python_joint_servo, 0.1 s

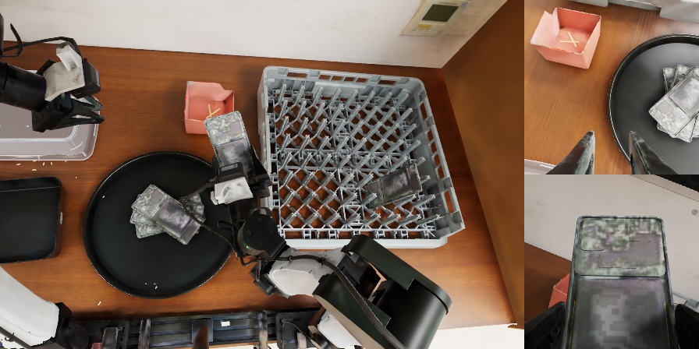R joints 47 94 19 79 37 -24, 324 -50 200, 98 18 6, 15 -93 35, 73. L joints 11 108 105 -81 41 83, 385 206 241, 19 -63 -75, -97 -25 -3, 25. Camera 48 -12 760, 39 -15 -91, -3 -99 15
right.servo_j([0.817, 1.639, 0.326, 1.383, 0.643, -0.417])
right.gripper.move(0.073)
left.servo_j([0.189, 1.881, 1.832, -1.409, 0.714, 1.454])
left.gripper.move(0.025)

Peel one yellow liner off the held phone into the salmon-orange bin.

right.servo_j([0.821, 1.668, 0.322, 1.379, 0.604, -1.032])
right.gripper.move(0.054)
